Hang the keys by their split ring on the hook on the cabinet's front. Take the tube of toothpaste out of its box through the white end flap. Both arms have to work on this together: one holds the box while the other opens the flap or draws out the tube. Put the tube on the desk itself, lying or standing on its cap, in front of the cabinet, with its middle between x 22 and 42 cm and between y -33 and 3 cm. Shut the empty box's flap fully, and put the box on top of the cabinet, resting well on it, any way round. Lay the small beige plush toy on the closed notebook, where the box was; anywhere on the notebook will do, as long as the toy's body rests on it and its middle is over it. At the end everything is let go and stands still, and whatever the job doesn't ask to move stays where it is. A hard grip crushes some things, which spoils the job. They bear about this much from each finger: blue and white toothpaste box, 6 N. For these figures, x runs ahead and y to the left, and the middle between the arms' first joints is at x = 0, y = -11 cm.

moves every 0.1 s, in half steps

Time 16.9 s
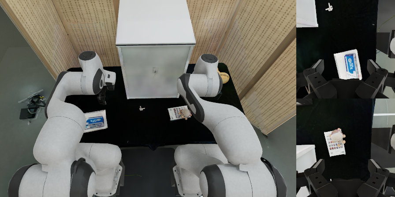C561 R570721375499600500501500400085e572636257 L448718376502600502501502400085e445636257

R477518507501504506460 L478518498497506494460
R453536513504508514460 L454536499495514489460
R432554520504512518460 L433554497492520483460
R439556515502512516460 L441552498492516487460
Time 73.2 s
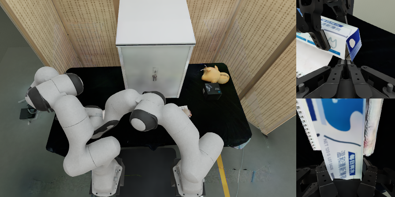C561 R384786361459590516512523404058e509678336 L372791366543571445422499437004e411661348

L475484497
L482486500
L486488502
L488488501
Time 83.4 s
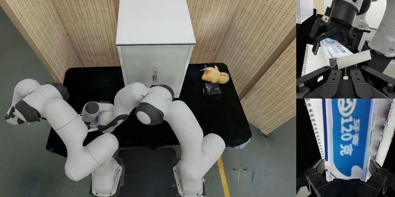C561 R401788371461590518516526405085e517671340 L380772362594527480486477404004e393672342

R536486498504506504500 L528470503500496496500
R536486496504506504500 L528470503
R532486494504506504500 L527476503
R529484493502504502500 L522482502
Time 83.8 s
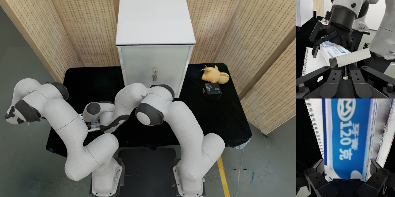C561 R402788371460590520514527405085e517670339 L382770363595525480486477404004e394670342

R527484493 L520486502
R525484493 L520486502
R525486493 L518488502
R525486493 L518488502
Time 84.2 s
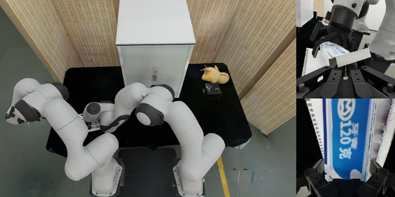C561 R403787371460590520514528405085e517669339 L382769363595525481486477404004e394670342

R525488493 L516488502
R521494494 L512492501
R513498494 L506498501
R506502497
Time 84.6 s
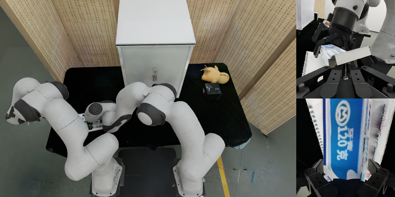C561 R406785371460589521513528405085e518666338 L384767363595524482487477404004e395668341

R500504498 L498508500
R496504500 L496510500
R494504501 L496508500
R494502503 L496504502
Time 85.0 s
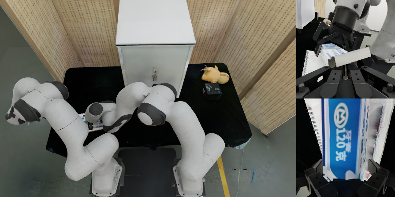C561 R406785370460589521513528405085e519665338 L384768363595525482488477404004e395667341

R494502503 L498504500
R494502503 L498502500
R494502503
R494502503
R494502503
R494502503
R494502503
R494504501
R496504500
R496504500
R496504500
R498504498
hold
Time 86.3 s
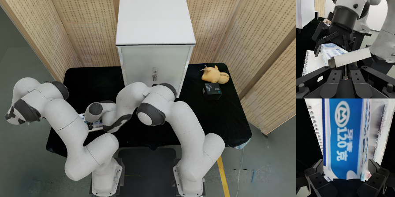C561 R406786371460589521513528405085e518666338 L384768363595525482488477403004e395667341

hold
hold
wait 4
R505502506506506503500
R507506509513510505500
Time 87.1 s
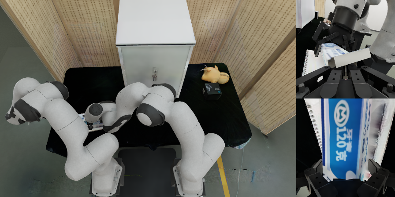C561 R405786371459589522512529405085e517666337 L384768363595525482488477404004e395668341

R507504507510510503500
R504498502506508501500
R504494502504508500500
R506494501502506500500 L502496500
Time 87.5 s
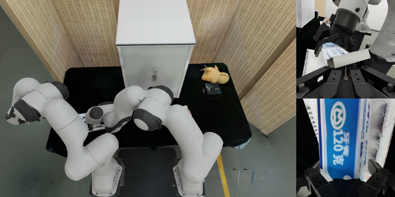C561 R405787371459587526510533406085e515666333 L384768363595526482488477404004e395668341

R506492503 L502496500
R508492503 L502496500
R508492501 L502496500
R506492501 L502496500
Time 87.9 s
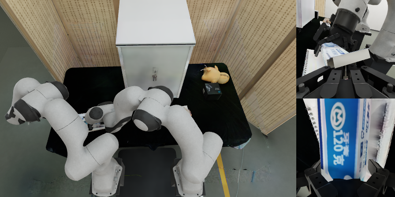C561 R405787371459587527508533406085e514666333 L384768363595526482488477404004e395668341

R506494501 L502496500
R506494499
R508498497
R508500497
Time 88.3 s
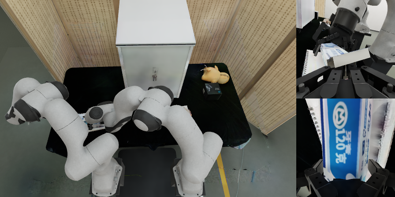C561 R405786372459587528508533406085e514666333 L384768363595525482488477404004e395668341

R508500497
R506500497
hold
hold
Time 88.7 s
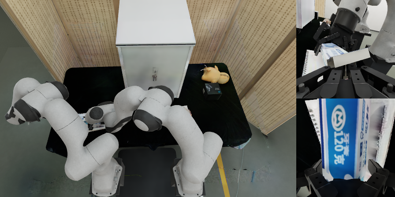C561 R406786371460587527508533406085e515665332 L384768363595525482488477404004e395668341

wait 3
R498502502
R498502504
R498502504
R498502504
R498502504
R498502504
R498502504
R496502502
R496502502
R496502502
R496502502
R496502500
R496502500
R494502501
R494502501
R496502498
R496502498
R498504498
R498504500
R498504500
hold
hold
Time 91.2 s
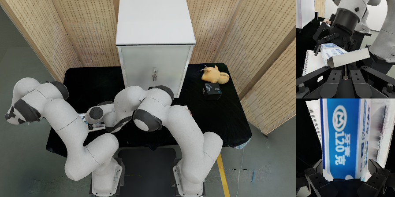C561 R406787372460587528508533406085e515665333 L384768363595525482488477404004e395668341

R498500500500500500483
R500500500500500500483
R500500500500500500486
R500500500500500500495
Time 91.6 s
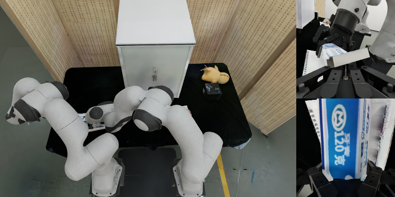C561 R406787372460587528508533406068e515666333 L384768363595525482488477404004e395668341

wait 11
L496502498
L489504495
L473500495
L457496493
L443490492
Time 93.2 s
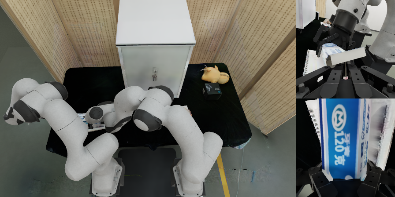C561 R406787372460587528508533406068e515666333 L382767363595526483489477403004e394668340

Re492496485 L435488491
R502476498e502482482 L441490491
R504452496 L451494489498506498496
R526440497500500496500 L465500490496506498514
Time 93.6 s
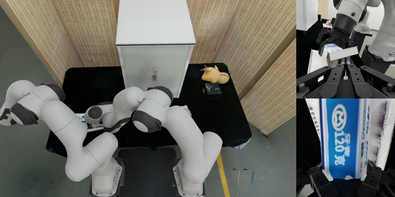C561 R405785372460588527508533406068e515665332 L375763362596525486491479403003e391669338

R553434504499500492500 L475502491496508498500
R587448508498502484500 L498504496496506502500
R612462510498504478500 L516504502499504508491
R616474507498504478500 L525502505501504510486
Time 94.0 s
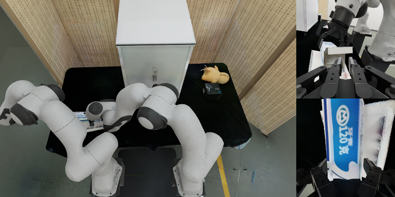C561 R412780374465590527509532406068e520659332 L375762363596525486491480403009e391669338

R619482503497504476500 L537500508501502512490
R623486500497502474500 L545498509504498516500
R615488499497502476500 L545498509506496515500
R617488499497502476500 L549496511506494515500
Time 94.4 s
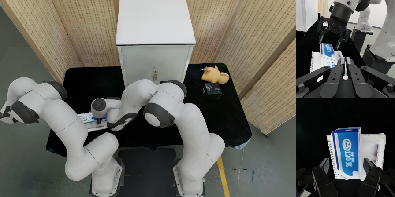C561 R426779377475593526511529405068e526653332 L380761365594529485491481402004e396663338

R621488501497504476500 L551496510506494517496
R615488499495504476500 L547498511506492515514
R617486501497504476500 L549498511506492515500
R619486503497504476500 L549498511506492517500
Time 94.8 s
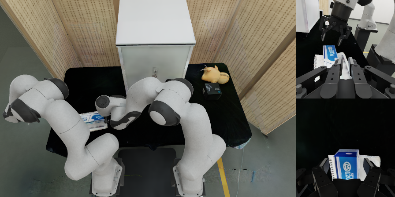C561 R439779379486596525512526404068e532649331 L387760367593535488493485401016e401656336

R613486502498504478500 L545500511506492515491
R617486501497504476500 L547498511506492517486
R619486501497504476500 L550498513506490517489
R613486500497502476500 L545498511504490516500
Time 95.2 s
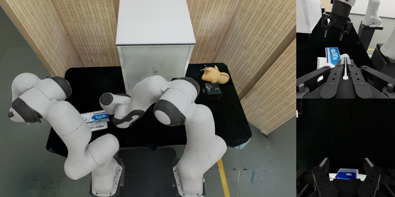C561 R453779381497597523513523404068e536645330 L394759369591540492496489401004e407650333

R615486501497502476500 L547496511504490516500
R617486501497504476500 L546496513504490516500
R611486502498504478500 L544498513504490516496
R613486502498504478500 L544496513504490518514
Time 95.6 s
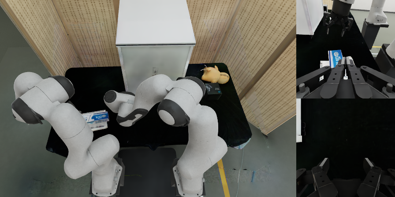C561 R466778383507597521514520403068e540642328 L400758371589544495499492400003e413644330

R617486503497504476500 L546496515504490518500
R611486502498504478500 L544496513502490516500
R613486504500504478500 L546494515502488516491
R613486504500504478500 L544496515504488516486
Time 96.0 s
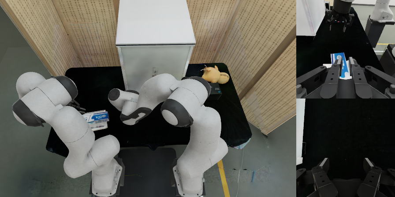C561 R479778384517597520514517403068e543640327 L407756373587549499502496400009e418639325

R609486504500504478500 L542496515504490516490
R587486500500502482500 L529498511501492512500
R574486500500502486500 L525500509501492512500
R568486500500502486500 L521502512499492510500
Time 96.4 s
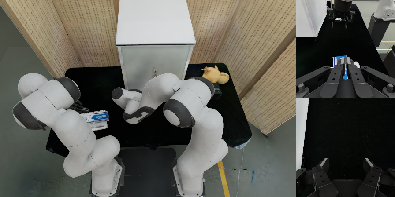C561 R489778385525595518515515402068e545639325 L411755374585553502503498400004e422636321

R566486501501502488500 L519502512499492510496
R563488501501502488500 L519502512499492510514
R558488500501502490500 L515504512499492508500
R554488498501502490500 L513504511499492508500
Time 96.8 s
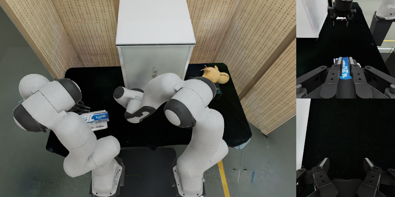C561 R494778386529594517515513402068e546638325 L414755374584554504505499400016e424635318

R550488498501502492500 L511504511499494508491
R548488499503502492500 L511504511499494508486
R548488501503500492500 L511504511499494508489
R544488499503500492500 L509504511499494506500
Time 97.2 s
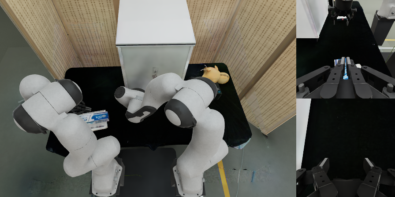C561 R497778386531594516514512402068e547638325 L415754375583555505505500400004e426634317

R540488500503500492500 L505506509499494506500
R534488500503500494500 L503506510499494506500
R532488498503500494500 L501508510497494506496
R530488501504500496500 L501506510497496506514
